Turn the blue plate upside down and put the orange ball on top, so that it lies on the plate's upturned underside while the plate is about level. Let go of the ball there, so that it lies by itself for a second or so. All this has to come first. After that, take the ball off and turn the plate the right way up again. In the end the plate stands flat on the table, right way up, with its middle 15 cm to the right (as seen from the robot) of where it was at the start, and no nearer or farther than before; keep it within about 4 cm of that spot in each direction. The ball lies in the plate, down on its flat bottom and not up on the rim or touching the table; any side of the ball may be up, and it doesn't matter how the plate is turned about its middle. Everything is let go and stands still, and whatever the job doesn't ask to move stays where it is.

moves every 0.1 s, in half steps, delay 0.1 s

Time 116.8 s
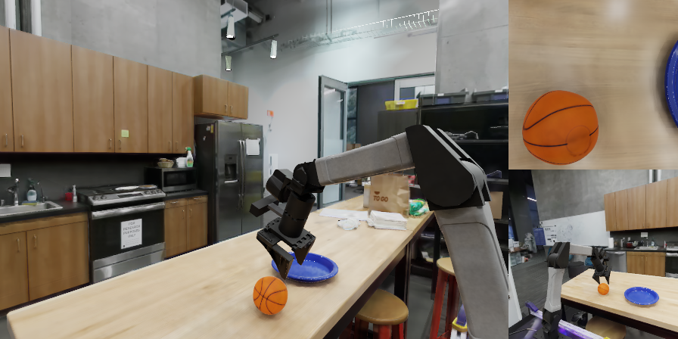C504 R525576412479590537566485574072

R457492482489508515500
R460490487491506514500
R461490492493504514500
R461492492493504514500
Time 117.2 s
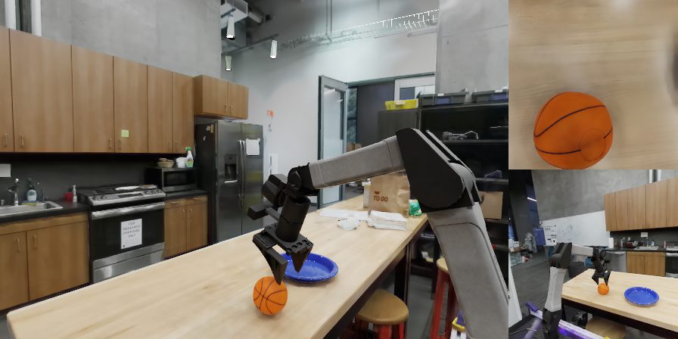C504 R523578410479592533571491570072

R461494492493504514500
R459494493492502515500
R461492495493502514500
R465486496496500514500
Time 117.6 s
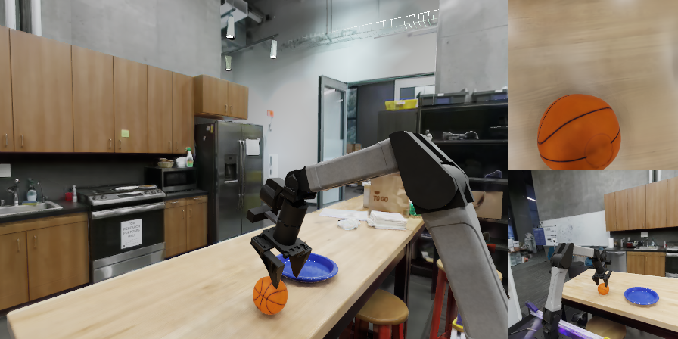C504 R521581410478593530574495567072

R469480498499498511500
R472478498501496510500
R472478498501496510500
R472478498501494510500
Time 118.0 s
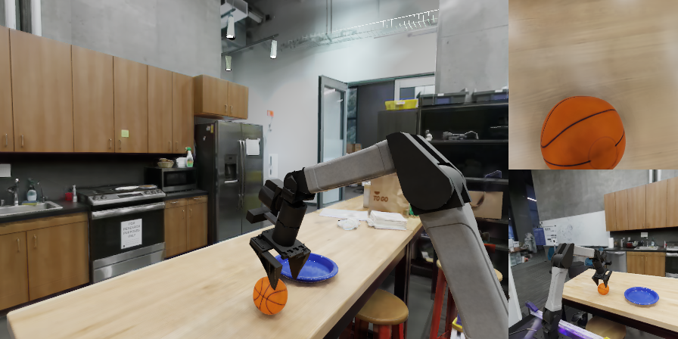C504 R520581409478593530575497566072

R475482498502496509500
R485490498500496506500
R493496498
R498496501
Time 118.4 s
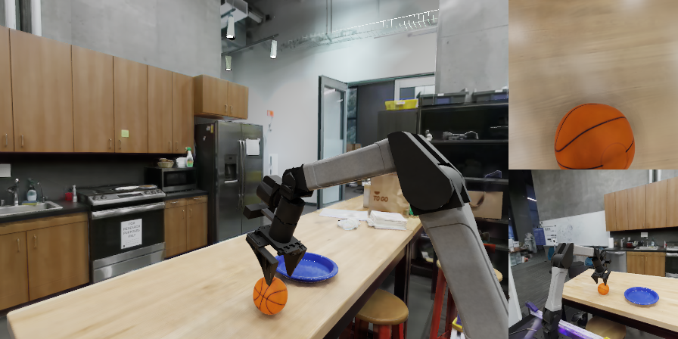C504 R517579409474592529574500568072

hold
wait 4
R500506503
R497512505
R497512505
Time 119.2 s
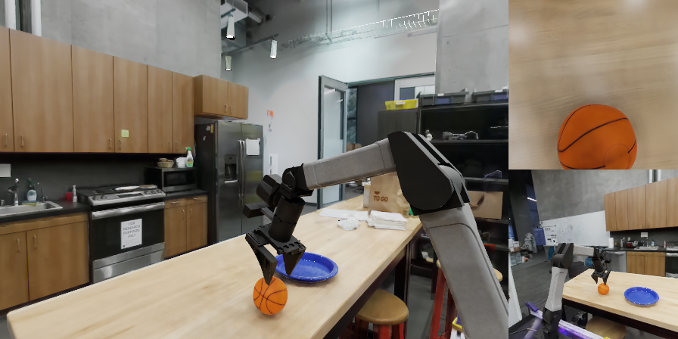C504 R517579409473592529574500568072

R494514508
R491512511
R491510511
R489510512
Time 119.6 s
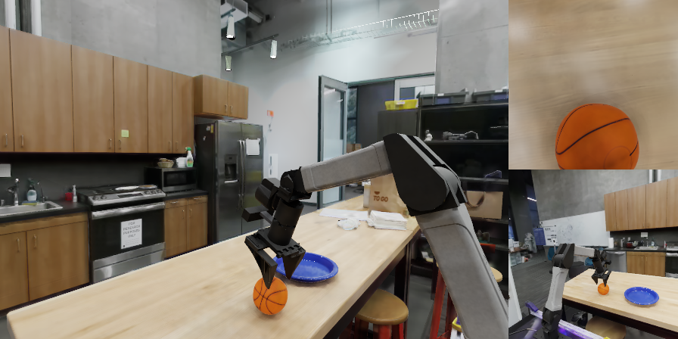C504 R517581409475593527574500568072

R486510515505500503500
R485508516507500505500
R483512517507500505500
R483512517507500505500
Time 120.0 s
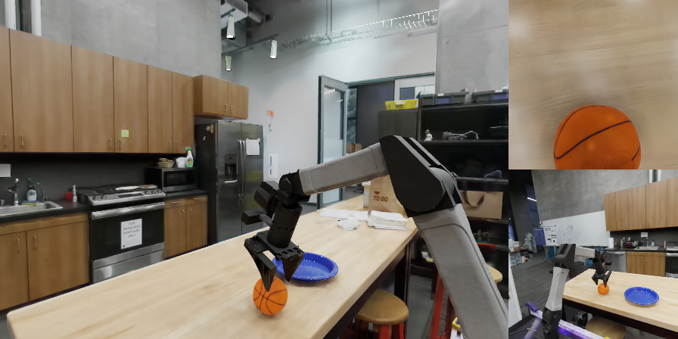C504 R517582409475593527574500568072

R485512516507500505500
R486514515505500503500
R485516516505500503500
R485514513
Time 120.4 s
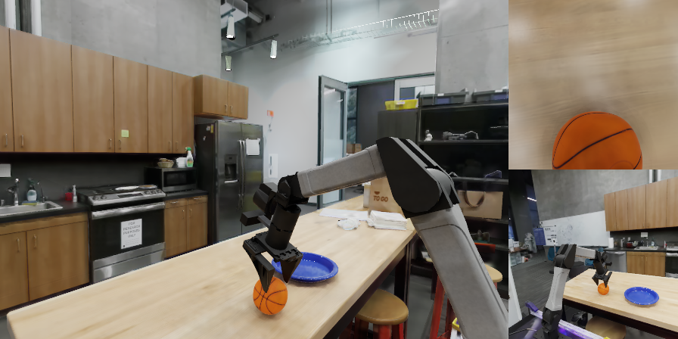C504 R516584410475593528574500568072

R486516512
R488516511505500503500
R488512511507500505500
R491518508505500503500
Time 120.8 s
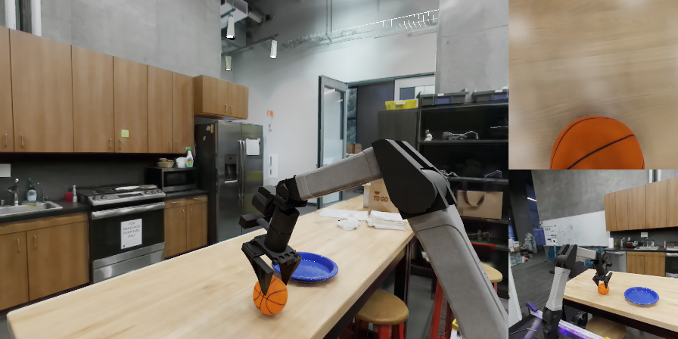C504 R515585411474592528574500568072

R494526505
R498532501
R500536500
R500536500
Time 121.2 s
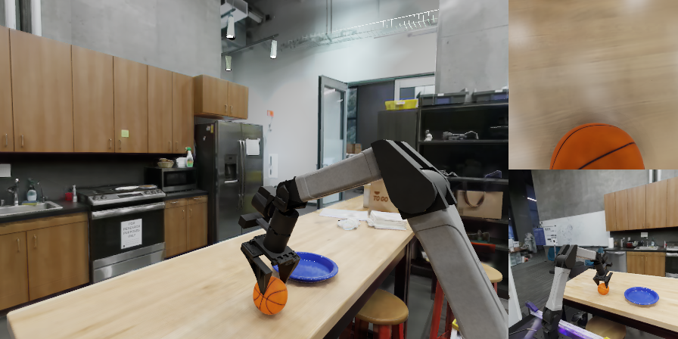C504 R514587412473592529574500568072

R500532500
R502532499
R500500500500500500500
R500500500
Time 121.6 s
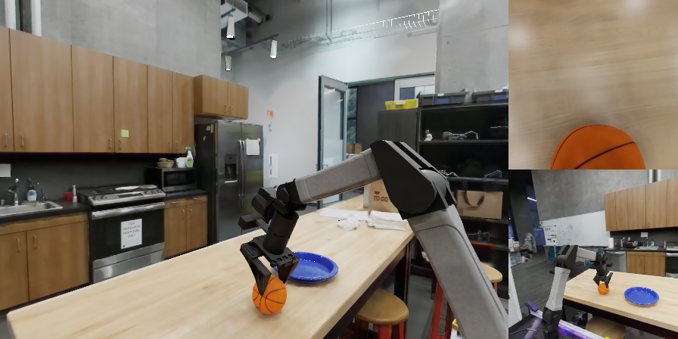C504 R513587413472591530574500568073

hold
hold
hold
hold
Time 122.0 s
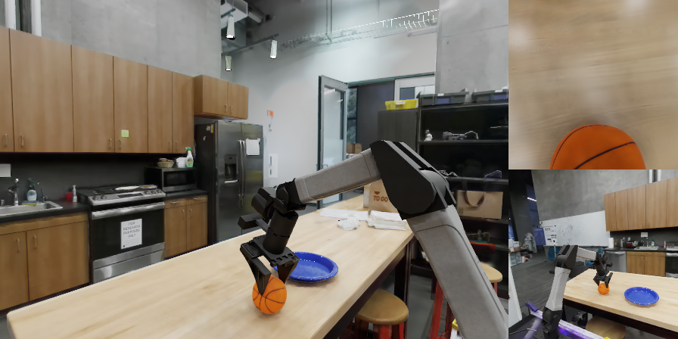C504 R513587413472591530574500568073

R500502500500500500479
R500502500500500500479
R500502500500500500482
R500502500500500500484
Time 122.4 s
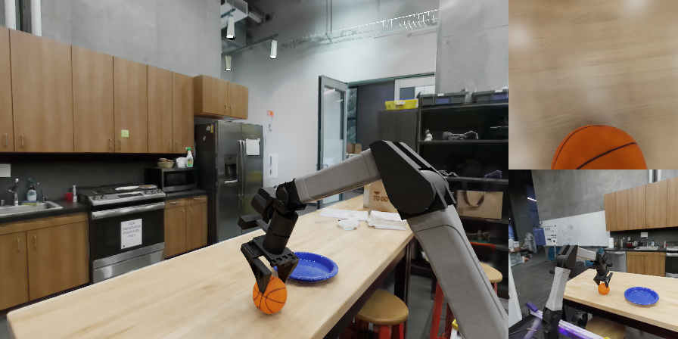C504 R513587413472591530574500568067

R500500500501500502485
R500500500501500502485
R501486502501502502490
R501472502504506502490
R502442506507510505490
R506412510511516506490
R518404535515518508490
R532404557518522508490
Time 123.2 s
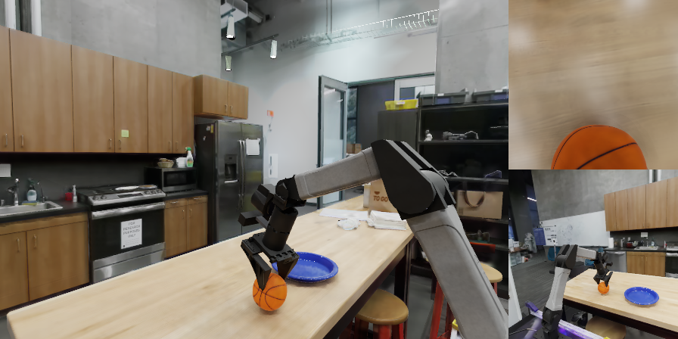C504 R513583413472591531576501565067

R542412567518522508490
R556428579519524507490
R558444582519522507490
R556458582518520505490
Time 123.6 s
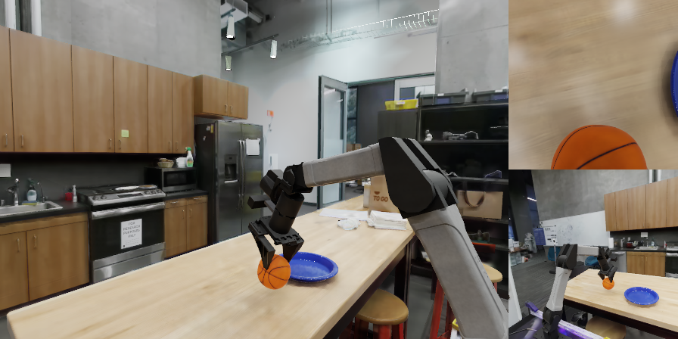C504 R519576424472588538582501557066

R550464587521520506490
R543466595522518507490
R542476599521518506490
R543486601521518506490
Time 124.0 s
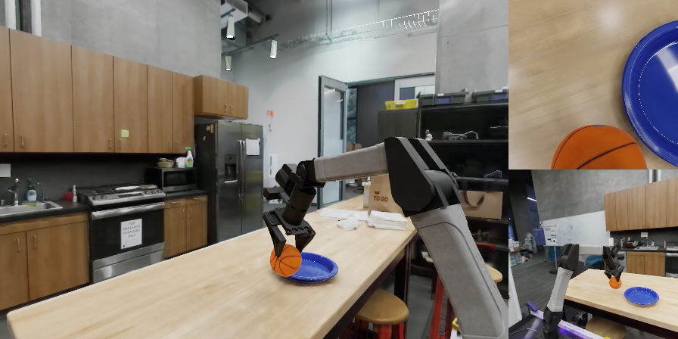C504 R527572435474585545588501548066

R544490602520516504490
R545486599520516504490
R542484602522516504490
R542482602524516506490
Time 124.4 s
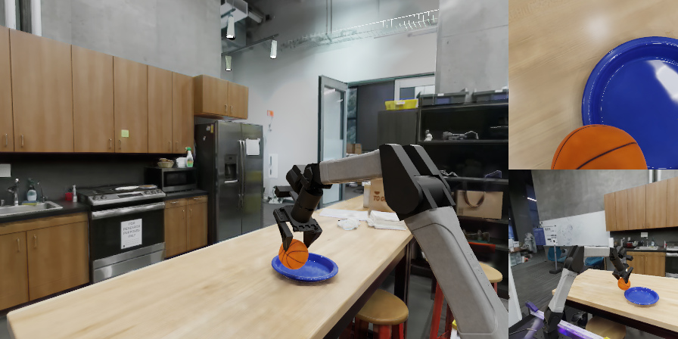C504 R534574448477583551592501540066

R539484593522514504490
R538492589520512504490
R534496582518510503490
R525496565515506502490
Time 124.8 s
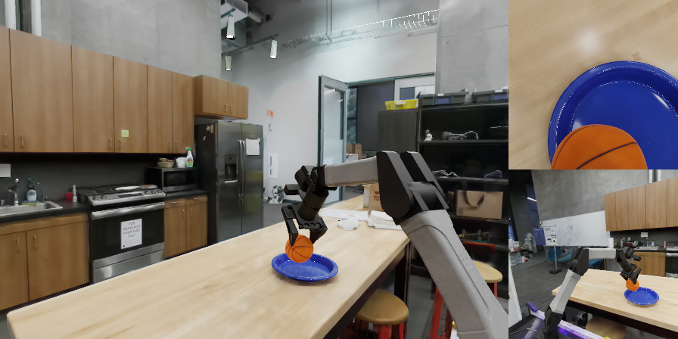C504 R540575460479579557595501533066

R518504554513504499490
R511506543511500501490
R510508539513500499490
R510508536511500501490
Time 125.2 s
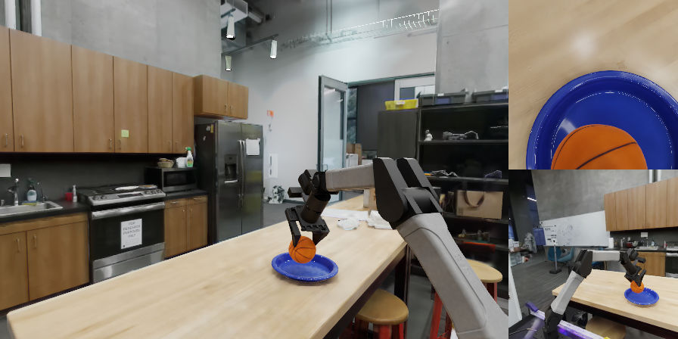C504 R542578464480579558595501531066

R509502532511500501490
R510506526510500499490
R507510523507498499490
R507514520507498499490
